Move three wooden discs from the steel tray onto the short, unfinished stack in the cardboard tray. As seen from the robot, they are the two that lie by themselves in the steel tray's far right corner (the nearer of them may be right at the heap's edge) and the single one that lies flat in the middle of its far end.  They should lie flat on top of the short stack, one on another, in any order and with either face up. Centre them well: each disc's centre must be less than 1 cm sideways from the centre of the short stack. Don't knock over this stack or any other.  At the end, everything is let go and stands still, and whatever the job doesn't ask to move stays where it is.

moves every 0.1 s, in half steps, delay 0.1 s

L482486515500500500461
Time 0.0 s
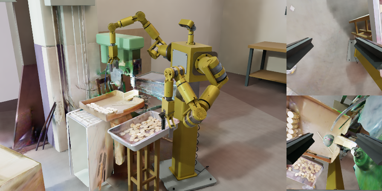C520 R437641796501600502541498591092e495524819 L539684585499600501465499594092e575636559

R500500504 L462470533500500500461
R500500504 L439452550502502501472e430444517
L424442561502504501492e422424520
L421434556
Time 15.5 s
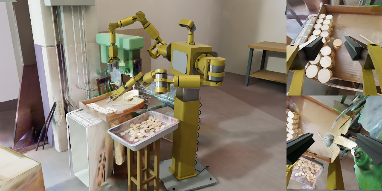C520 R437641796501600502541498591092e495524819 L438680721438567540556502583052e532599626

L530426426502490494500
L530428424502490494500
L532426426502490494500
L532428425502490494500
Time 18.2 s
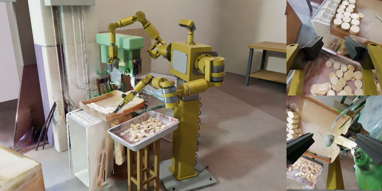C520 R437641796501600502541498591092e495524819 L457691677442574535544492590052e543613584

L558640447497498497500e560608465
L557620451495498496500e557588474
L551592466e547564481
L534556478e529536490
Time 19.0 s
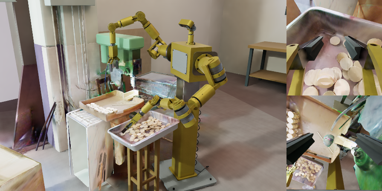C520 R437641796501600502541498591092e495524819 L469718666443576532543494590052e554633578

hold
L490512509e486494514
L470534523e467488537
L466536523e464486540
L481516512e481492523
L495502502
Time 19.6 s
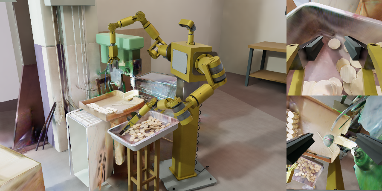C520 R437641796501600502541498591092e495524819 L464724670443576532542493590052e551632581

hold
hold
hold
L499500502498500499460
L499500504498500499460
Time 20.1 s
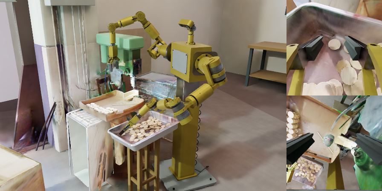C520 R437641796501600502541498591092e495524819 L464723670443576532543493590040e550632582

L498500506498500499467
L499504502498498499487
L499504502
L502504501
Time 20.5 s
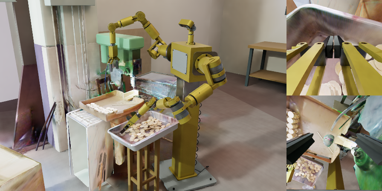C520 R437641796501600502541498591092e495524819 L463724670443576531542494590002e549632583

L503504499
L503506499
L502504501
L500504500
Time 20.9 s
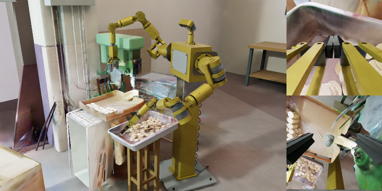C520 R437641796501600502541498591092e495524819 L464724670443576531542494590002e550632583

L501506498
L503506499
L502504501
L500506500
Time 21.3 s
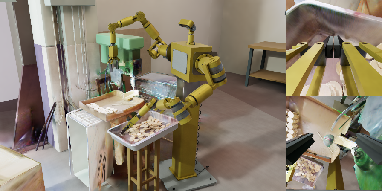C520 R437641796501600502541498591092e495524819 L464725670443576531542495591002e550633584

L500506500
L503504499
L503504499
L502506501
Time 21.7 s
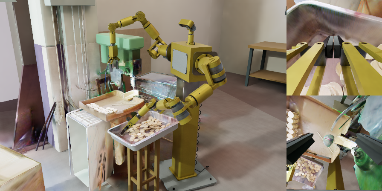C520 R437641796501600502541498591092e495524819 L463725670443576531542495590002e550633584

L500500500
L500500500
hold
hold
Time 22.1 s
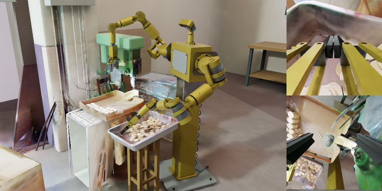C520 R437641796501600502541498591092e495524819 L463725671443576531542495591002e550633583

hold
L500504500
L500504494
L499502485
L499502485
L498502482
L497502484
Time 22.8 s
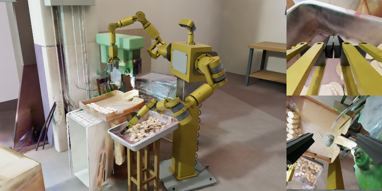C520 R437641796501600502541498591092e495524819 L463725669443576532543494590002e551633582

L497502484
L499502487
L499502487
L498502489
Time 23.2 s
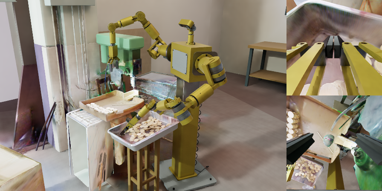C520 R437641796501600502541498591092e495524819 L463725667443576532543494590002e551632581

L498502489
L500500489
L499500491
L498498495
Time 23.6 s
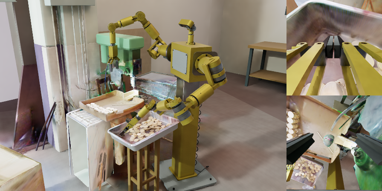C520 R437641796501600502541498591092e495524819 L463725665443576532542494590002e552632580

L497492497
L498494499500500500540
L500498500500500500540
L501498503500500500537
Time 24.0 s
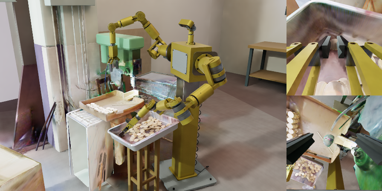C520 R437641796501600502541498591092e495524819 L463725665443576532542494591034e551631580

L500500504500500500518
L500500504500500500507
L500500504
hold
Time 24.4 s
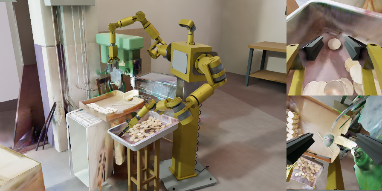C520 R437641796501600502541498591092e495524819 L463725665443576531542494591051e551631580

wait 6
L498502499
L497504501501500503500
L497504501
L503508499
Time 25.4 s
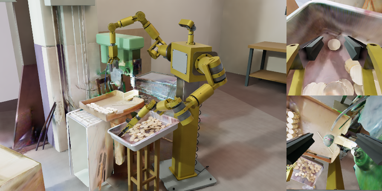C520 R437641796501600502541498591092e495524819 L463726665443576531542494590051e552632580

L500506500
L500504500
L500504500
L500504500
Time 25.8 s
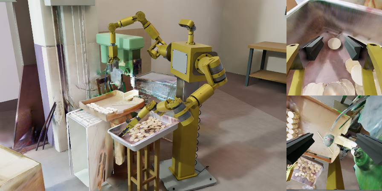C520 R437641796501600502541498591092e495524819 L463727665443576531542495590051e552633580

L502504501
L501504498
L500506500
L500504500
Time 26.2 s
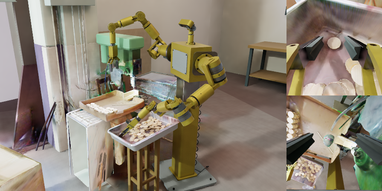C520 R437641796501600502541498591092e495524819 L463727665442576531542495591051e552633580

L502504501
L502504501
L500504500
L500504500
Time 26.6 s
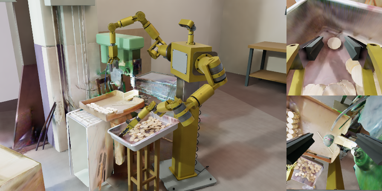C520 R437641796501600502541498591092e495524819 L462727665442575532542494591051e553634580

L500506500
L500500500
L500500500
hold
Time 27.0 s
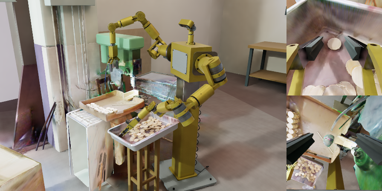C520 R437641796501600502541498591092e495524819 L462728665442575532542494591052e553634581

L501500498
L503498499
hold
hold
hold
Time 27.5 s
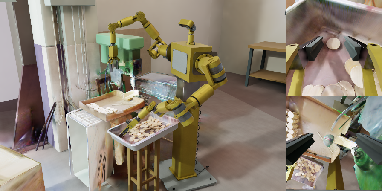C520 R437641796501600502541498591092e495524819 L463727666442575532542494590052e553634580

hold
L503498499
L505500498
L503500499500502500466
L501500498500502500466
L501502496498500499478
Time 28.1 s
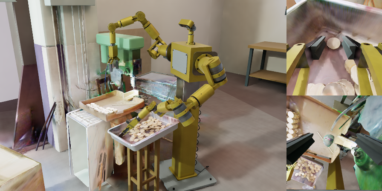C520 R437641796501600502541498591092e495524819 L463726666442575533543493590033e553634580

L503506497499500497486
L503498499500500500486
L501498498500500500486
L500488500
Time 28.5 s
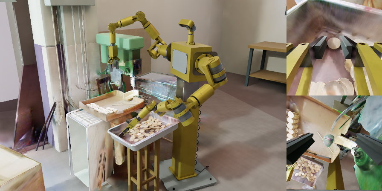C520 R437641796501600502541498591092e495524819 L464726665443575532542494590033e552632579

L497474501
L493452508
L491436514
L484416526500506506490
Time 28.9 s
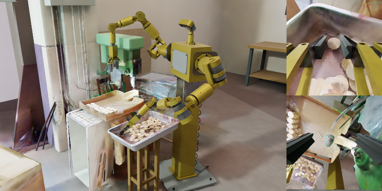C520 R437641796501600502541498591092e495524819 L463719666444576532542493591033e550627579

L479404535503510510490
L475404540503510510490
L474404541503508510490
L474404548503508510490
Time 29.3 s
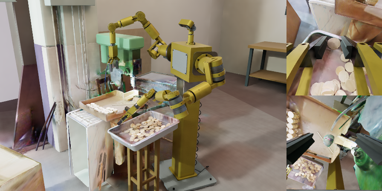C520 R437641796501600502541498591092e495524819 L459700674441572537548495587033e546618579

L472408547502510511490
L470408551502510511490
L472410552503510510490
L473408556503510510490
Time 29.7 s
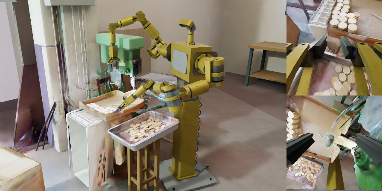C520 R437641796501600502541498591092e495524819 L454681684440567542555497584033e541608583

L470410553503508510490
L471412555502510511490
L471412555500510511490
L484448532500506506490
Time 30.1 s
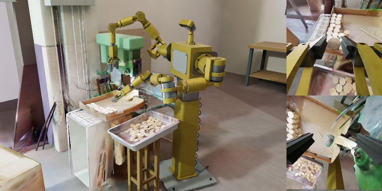C520 R437641796501600502541498591092e495524819 L448664695438563547560499580033e538599588

L494480511
hold
hold
L497508503501500498490e497502507
L489528517500500496490e490504526
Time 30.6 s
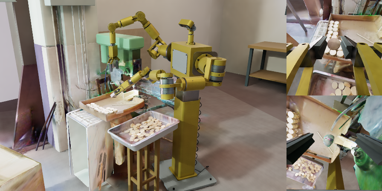C520 R437641796501600502541498591092e495524819 L447661697438562548561500579033e536596593

L479550535496500492490e482506555
L473566554495500492490e476506581
L469568567496500492490e478508600
L464560579e482510611
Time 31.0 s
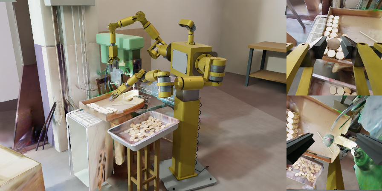C520 R437641796501600502541498591092e495524819 L441674706442566546561498579033e533597606

L460542585e490512618
L463524589499500504490e498512619
L467504590502500507490e506512609
L471490583504502508490e510510593
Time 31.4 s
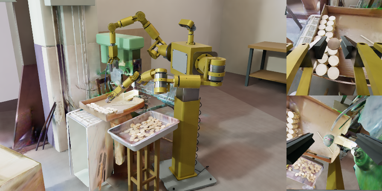C520 R437641796501600502541498591092e495524819 L431679723440565546560499580033e532600628

L479482567504500508490e512508571
L490486543502500505490e508504541
L499496521e503500516
L500498506
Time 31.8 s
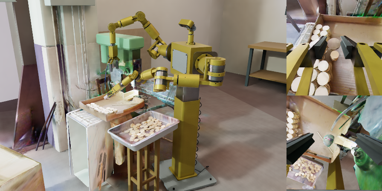C520 R437641796501600502541498591092e495524819 L428677732438562548560499580033e533601639

hold
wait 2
L500530500e502518505
L499586497e512554526
L503622499e523578543
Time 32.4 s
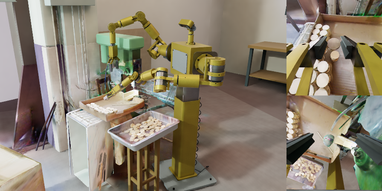C520 R437641796501600502541498591092e495524819 L427684732438562548561499580033e534605642

L507598503e522566538
L509544505e512530519
L505512504
hold
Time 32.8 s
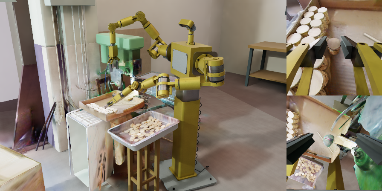C520 R437641796501600502541498591092e495524819 L429697732438563548560499580033e537614647

hold
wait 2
L498502499501500503490
hold
L501506498
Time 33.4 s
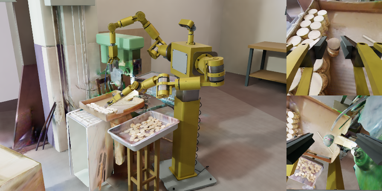C520 R437641796501600502541498591092e495524819 L428696733437561548561500579033e537614647

L500504500
L500502500500502500514
L500500500500502500511
L497498501502498501508
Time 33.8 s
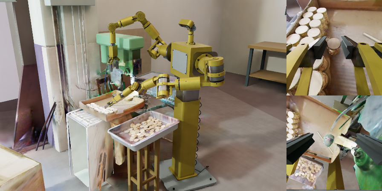C520 R437641796501600502541498591092e495524819 L429698732438562548561500579042e537615647

hold
hold
hold
L500490500
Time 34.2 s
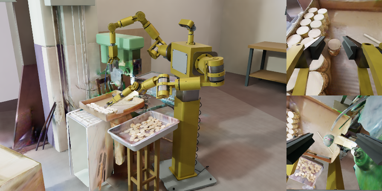C520 R437641796501600502541498591092e495524819 L428697733437561548561500579042e537614646

L500478500
L498462499
L496452499
L514436475499502497510
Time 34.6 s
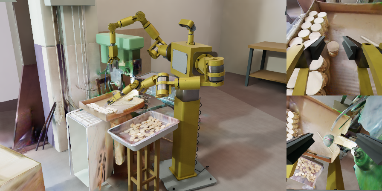C520 R437641796501600502541498591092e495524819 L429691733438562548561500579042e535609640

L533424452498504493510
L535420434500504494507
L537426430500504494500
L540432427500504494500
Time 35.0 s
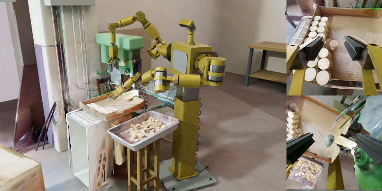C520 R437641796501600502541498591092e495524819 L439678723444566550564496576051e532595623

L540432427500502494500
L541434425498502493500
L542434428498502493500
L542432428500502494500
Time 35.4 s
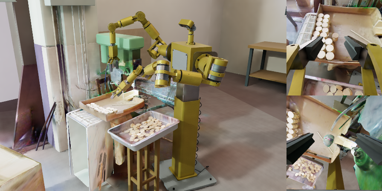C520 R437641796501600502541498591092e495524819 L450666708450570551567493574051e534581605

L542434426500502494500e532456420
L544436427500502494500
L544438429500502494500
L518460458
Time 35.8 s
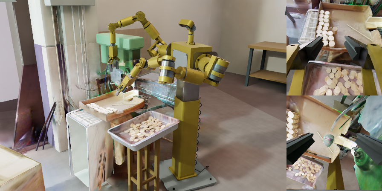C520 R437641796501600502541498591092e495524819 L461654693457574552569490572051e540573592

L496482488
L496498499
L496498499
L494498498
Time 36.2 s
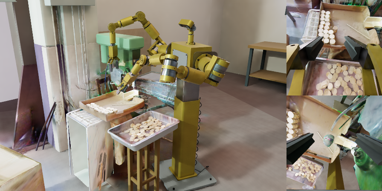C520 R437641796501600502541498591092e495524819 L461652692457574552569490572051e542571588

L495498496
hold
hold
hold
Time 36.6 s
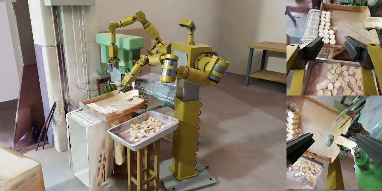C520 R437641796501600502541498591092e495524819 L461651692456573552569490572051e542572588

hold
L498508499e499510497
L497532497e493534489
L497564490503502499500e492564480
L502596484e493592472
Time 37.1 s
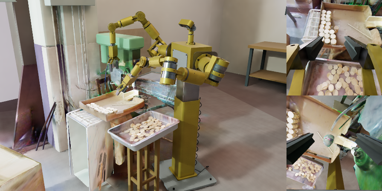C520 R437641796501600502541498591092e495524819 L460658691456573553569490571051e541580586

L506620477503500497500e499616468
L519638473e511630464
L528650464e524636464
L539654459e539634465
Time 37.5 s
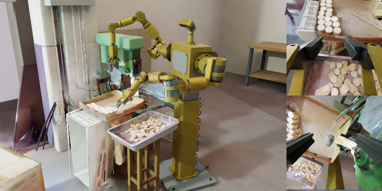C520 R437641796501600502541498591092e495524819 L462684685456572553570490571051e543603580

L548648458e549624467
L554636458500496496500e554608471
L555616461497496497500e553586477
L548590469e544564484
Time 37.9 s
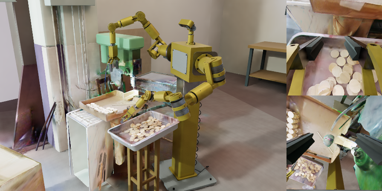C520 R437641796501600502541498591092e495524819 L471710677456573552569491572051e552624574

L532554482e527536491
L514524490e511514498
L503506497
hold
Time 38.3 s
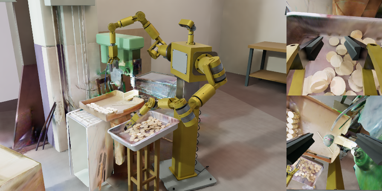C520 R437641796501600502541498591092e495524819 L475717675456574552568490572051e556630573

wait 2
L493512508e489500513
L478532526e472502536
L474536529e469504542
L487516517e485502524
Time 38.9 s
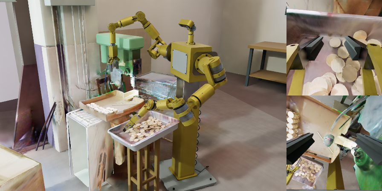C520 R437641796501600502541498591092e495524819 L471722678456573552568490572051e554631576

L498502506
hold
hold
hold
L499502502498500499460
